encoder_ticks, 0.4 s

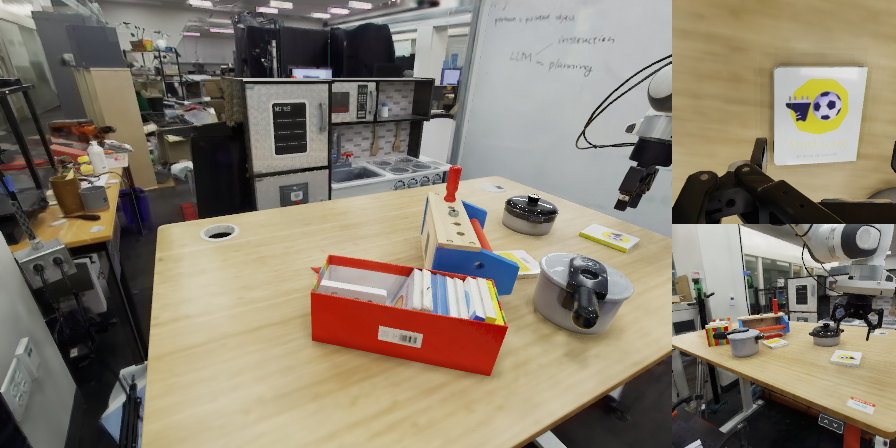R joints -59 25 25 -102 -3 119 -39, 514 -353 83, -2 15 -99, -7 99 15, 89. Camera 249 639 392, 77 -46 -45, -51 -86 2
1380,2331,2331,892,2009,3406,1603,89

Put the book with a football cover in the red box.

1388,2372,2323,880,1995,3455,1606,89
